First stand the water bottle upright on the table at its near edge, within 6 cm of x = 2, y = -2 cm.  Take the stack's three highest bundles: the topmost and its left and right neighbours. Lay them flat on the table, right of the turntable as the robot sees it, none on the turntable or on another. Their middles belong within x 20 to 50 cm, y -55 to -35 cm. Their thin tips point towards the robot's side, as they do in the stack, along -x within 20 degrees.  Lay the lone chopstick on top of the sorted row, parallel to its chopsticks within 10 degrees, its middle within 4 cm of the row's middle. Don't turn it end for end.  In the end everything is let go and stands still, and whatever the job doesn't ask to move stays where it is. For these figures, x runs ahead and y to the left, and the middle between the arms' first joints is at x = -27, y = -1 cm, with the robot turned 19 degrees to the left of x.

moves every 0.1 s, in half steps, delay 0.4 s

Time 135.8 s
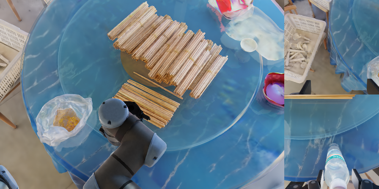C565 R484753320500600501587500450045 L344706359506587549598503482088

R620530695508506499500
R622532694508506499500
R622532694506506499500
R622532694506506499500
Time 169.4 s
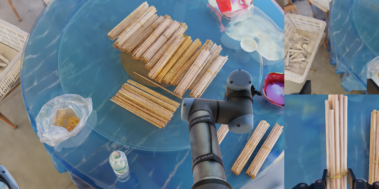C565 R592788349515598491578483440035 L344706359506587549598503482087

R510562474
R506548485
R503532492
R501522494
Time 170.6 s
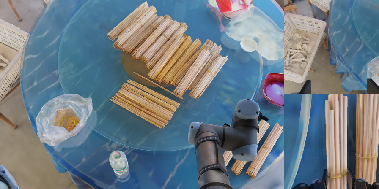C565 R600804334515598491578483440035 L344706359506587549598503482087

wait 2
R500498500500500500514
R500498500500500500513
R498482502500500500513
R494466503500500500513
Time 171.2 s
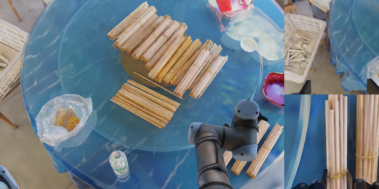C565 R600805333515598491578483440035 L344706359506587549598503482087

R485442510502500500513
R474422518
R467428523502504500472
R461440526502506500472
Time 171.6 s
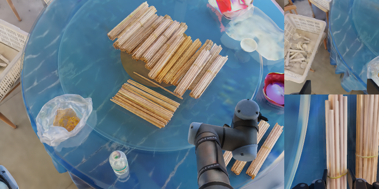C565 R600804333515598491578482440049 L344706359506587549598503482087

R458456529502516500472
R452470531504526501490
R432478544504538501482
R411482558506548501500
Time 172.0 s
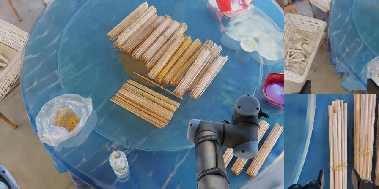C565 R597796335515598491578483439048 L344706359506587549598503482087

R378484577508560503500
R354486592508572503500
R333486604510580502500
R322484611511584504500
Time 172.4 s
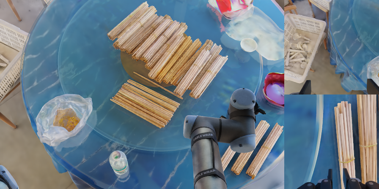C565 R591793338514599491572484432020 L344706359506587549598503482087

R315484614511586504500
R311484615511588504500
R309484617511588504500
R309484617511590504500
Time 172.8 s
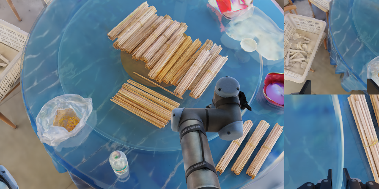C565 R575791349511599491550487414021 L344706359506587549598503482087

R311484617511590504500
R311484617511590504500
R330488608511590504500
R347490601510588502500
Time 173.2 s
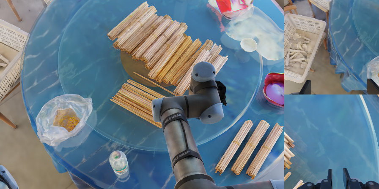C565 R553789363506600493516492402021 L344706359506587549598503482087

R373494587510576502500
R394498578508564503500
R396502586506544501500
R391506599504528501500
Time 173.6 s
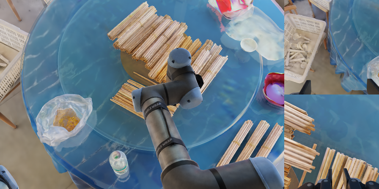C565 R532787377502600496478497402021 L344706359506587549598503482087

R384512620502516502500
R379518637500508500500
R391530639
R405542633
